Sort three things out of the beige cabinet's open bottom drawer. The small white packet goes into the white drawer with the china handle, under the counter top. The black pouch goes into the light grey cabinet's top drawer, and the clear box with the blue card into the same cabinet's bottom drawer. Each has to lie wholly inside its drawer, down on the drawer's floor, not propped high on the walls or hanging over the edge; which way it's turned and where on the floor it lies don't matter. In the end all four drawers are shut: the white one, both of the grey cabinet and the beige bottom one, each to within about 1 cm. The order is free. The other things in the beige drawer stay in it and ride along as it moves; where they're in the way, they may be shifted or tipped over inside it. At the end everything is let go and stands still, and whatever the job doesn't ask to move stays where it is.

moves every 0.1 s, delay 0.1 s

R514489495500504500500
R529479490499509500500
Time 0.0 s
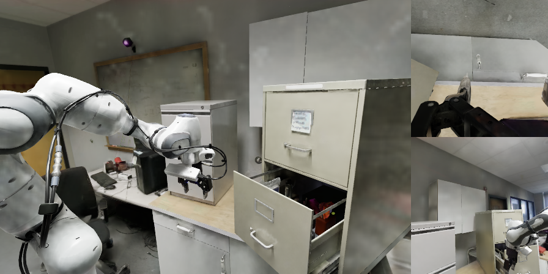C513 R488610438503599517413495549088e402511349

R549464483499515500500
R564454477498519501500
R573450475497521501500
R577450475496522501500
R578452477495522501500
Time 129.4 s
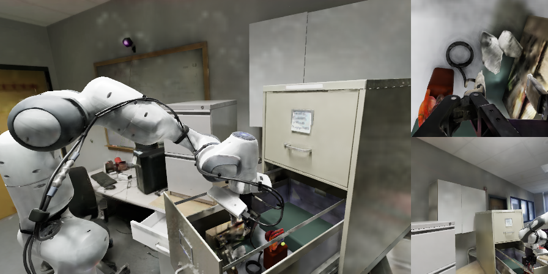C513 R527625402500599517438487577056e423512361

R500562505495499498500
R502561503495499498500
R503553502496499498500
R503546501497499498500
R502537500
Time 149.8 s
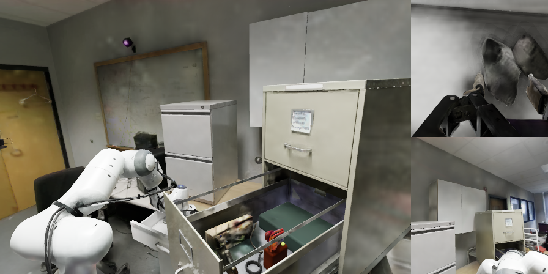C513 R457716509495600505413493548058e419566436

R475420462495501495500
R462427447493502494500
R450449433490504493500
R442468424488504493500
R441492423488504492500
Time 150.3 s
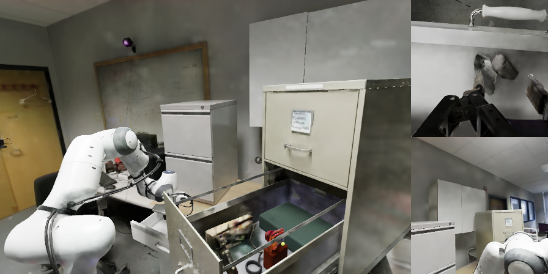C513 R444693495501600498413502549058e406545428

R444507426489504491500
R461530444494504489500
R476547461499503487500
R495560482504502486500
R506571497506502487500
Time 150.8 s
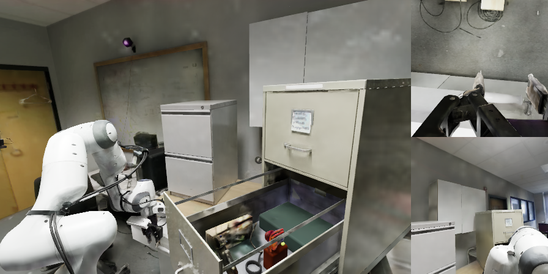C513 R424701472510599489414514550058e392542424

R513563514506502490500
R517551526505502492500
R516534535504502496500
R513521539504502498500e508528517
R513513538503503499500
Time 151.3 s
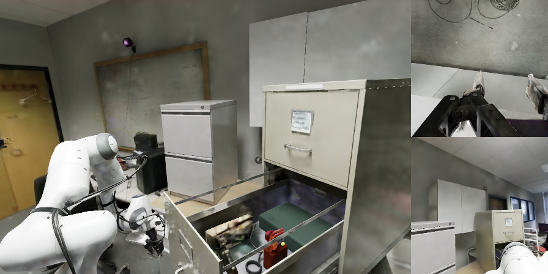C513 R429716474519598493416520550058e388554432

R513510536503502499500
R518510541505502497500
R523510548506502496500
R531511560510501493500
R538512572513501492500
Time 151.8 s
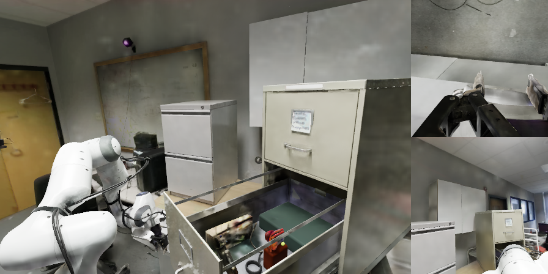C513 R433716484520598497417519552058e389558434

R546511586516501490500
R550511594518501489500
R549511592518501489500
R546510586518500489500
R537510571514500492500
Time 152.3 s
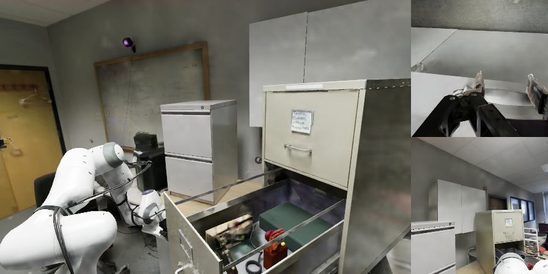C513 R446716505530595511419519556058e391567438

R530510558510500494500
R523510547506500496500
R520509541505500497500
R518508538503500498500
R517508537
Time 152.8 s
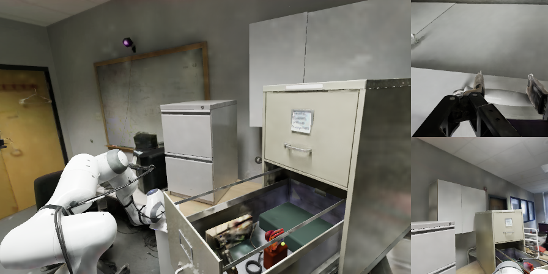C513 R454717516534592518420518556058e393575440

R514508531
R511507526
R508507522
R507507519
R506507517
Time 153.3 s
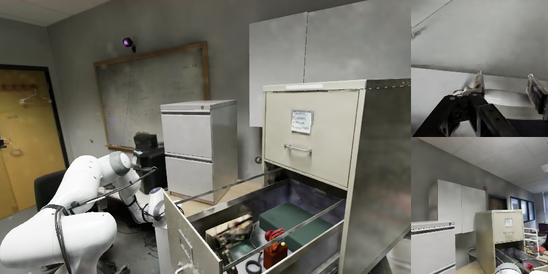C513 R456717520534592518420518556058e395578441

R505507516
R505506516
R504503515
R501499514
R499496512
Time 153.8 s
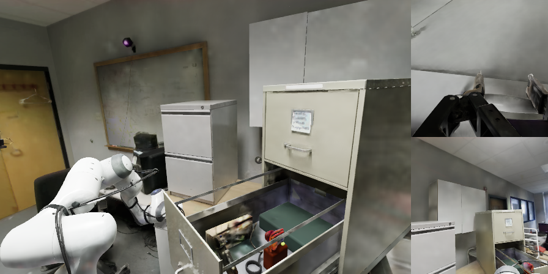C513 R458720521535592517420519557058e396581441

R498495511
R498494510
R497495508
R498495506
R498495506
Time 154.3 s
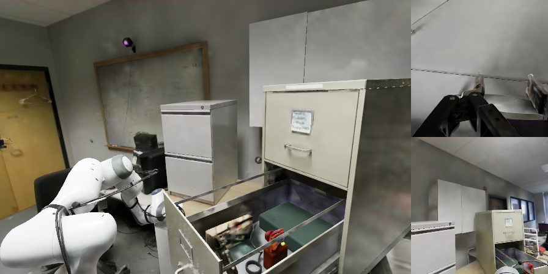C513 R458720523535592518420519557058e395580441

R498495506
R498495506
R498496506
R498496506
R498495506
R498495506
R498495506
R498496506
R490495491
R481494476
R476479465
R471465454
R467446441497501510500
R465431432495501519500
R464423426494500529500
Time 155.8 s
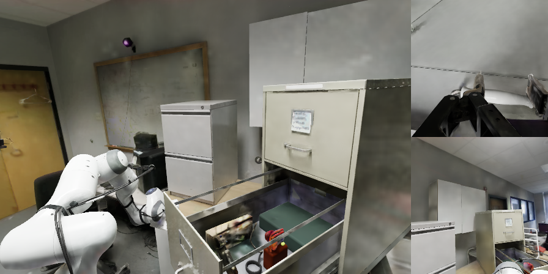C513 R452710517533592521420515558058e398568437

R462419423493497536500
R461416423492495540500
R460414424493494540500
R458415423495493538500
R454419421496493536500
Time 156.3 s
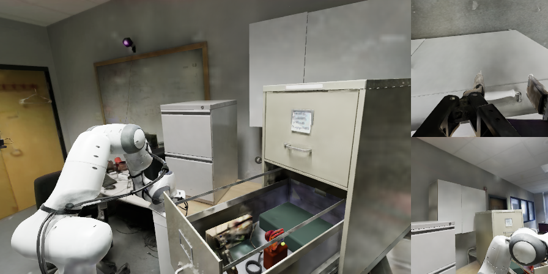C513 R445683500489598517422481560058e420537418

R453424418496494531500
R454427417497495527500
R457429416498497521500
R460430416499498517500
R465431414499500511500
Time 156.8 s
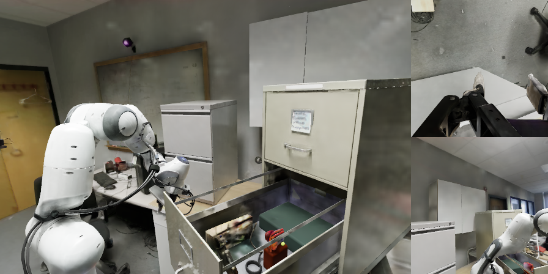C513 R437656478458590513431459560058e421519391

R469432413500501506500
R473434411501502501500
R475436409501503497500
R479440407500504492500
R481443406500505489500
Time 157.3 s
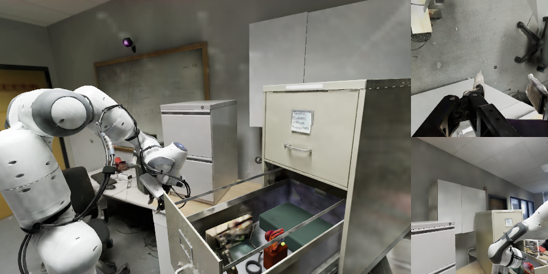C513 R434630454457589515434458562058e401512361

R485446406500506486500e394545383
R489449406501507485500e391564392
R496454407501508483500
R501460409501509482500
R510467413501511481500
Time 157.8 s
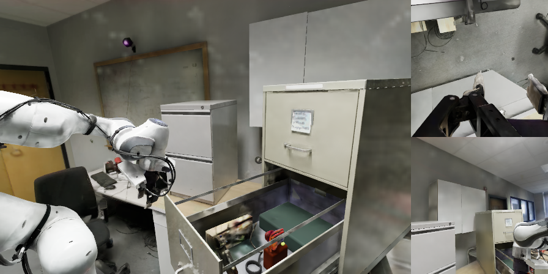C513 R436605425476596516433472568058e371525331

R517473416501512480500
R530484423501513480500
R540494430500514480500
R549505438499514482500
R554512444498513483500
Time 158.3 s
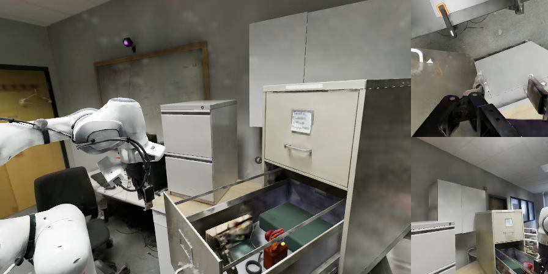C513 R451592395507598516443491582058e348547323

R538516466499507489500
R518518484499501494500
R503518497500497498500
R498517503500495499500
R496517504500494500500
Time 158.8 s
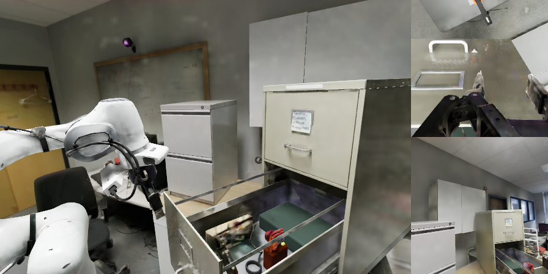C513 R461592385518597513452497588058e342551328

R496517503500494500500
R496515503500495500500
R496510503500497500500
R497505503
R498501503
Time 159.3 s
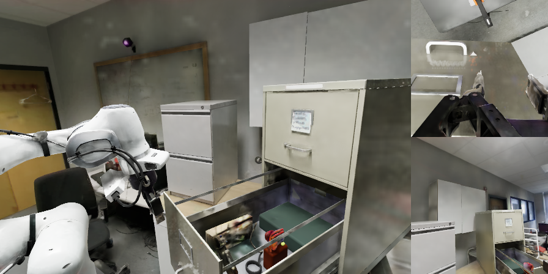C513 R461596385517598513448498585058e341552328

R499499503
R499498503
R499498503
R499499503
R499499502
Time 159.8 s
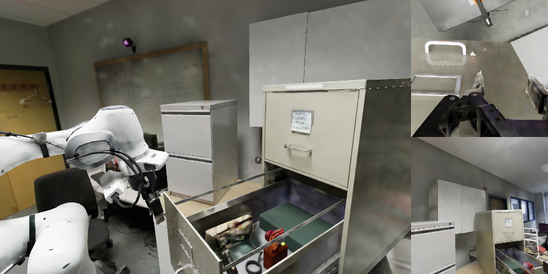C513 R460596386518597514448498585058e341553328

hold
hold
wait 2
R515498498500502498500
R529497496500504496500
R532498498499504497500
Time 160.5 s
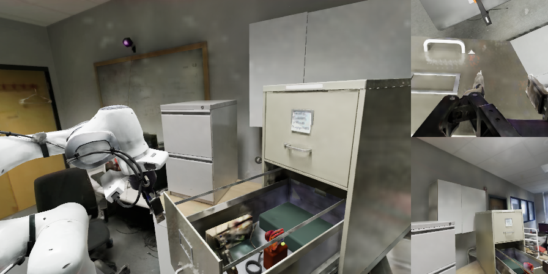C513 R462595387520597515448498585058e342551329

R531500499498503499500
R527501501497502501500
R525500502497502501500
R531500507498501499500
R538500512500501497500
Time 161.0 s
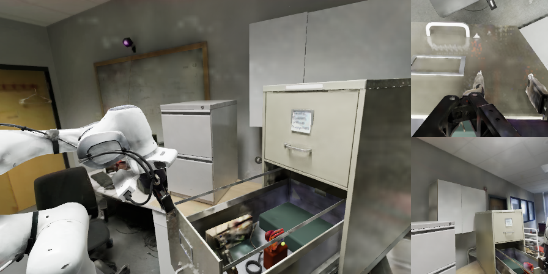C513 R469596389521597514450498586058e346543332

R558499525503501492500
R576499537505501488500
R590498547507501486500
R598498554508501485500
R601498556508500486500
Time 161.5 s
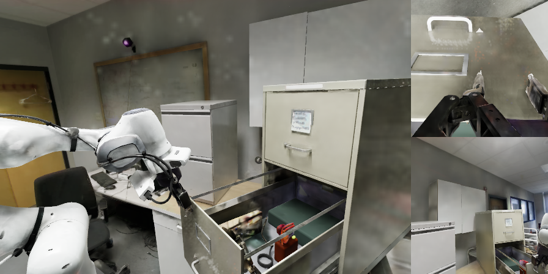C513 R488596398533592520450499587058e358531336

R602498557508500486500
R602498558508500487500
R602498558509500486500
R603499558509500486500
R603499558509500486500
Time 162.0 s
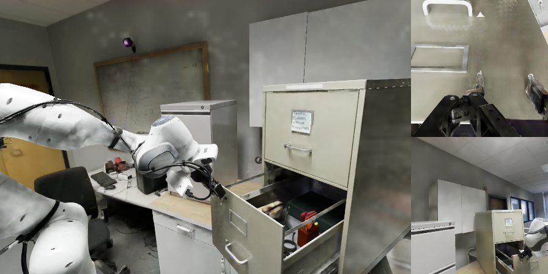C513 R517596414548583528451499587058e385515348

R603499559508500486500
R604499559507500486500
R604499559505500489500
R605499559503500492500
R598499555501500494500
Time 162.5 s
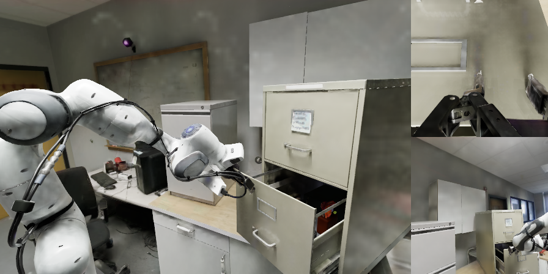C513 R546597431558574536451497587058e413511362

R591499551499500495500
R575499541499500495500
R559499532499500496500
R546500523
R536500518
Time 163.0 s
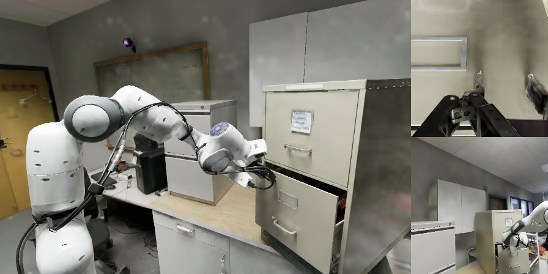C513 R567597443561571536451498587058e430516376

R531500515
R530500514
R530500514
R531500515
R531500515
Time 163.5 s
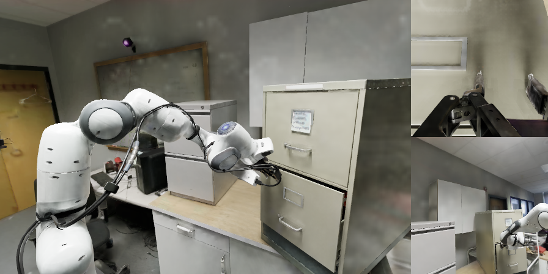C513 R573596446561571536451498587058e435518380

R532500516
R528500513
R523501510
R519501508
R515501506
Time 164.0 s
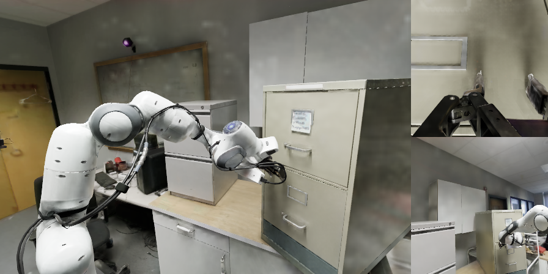C513 R577597449561571536451498587058e438521383

R515500505
R515500505
R515500505
R515500505
R515500505
R515500505
R515500505
R515500505
R515500505
R499496496499500499530
R484492486499500499530
R463487473499500499527
R441484461499499500518
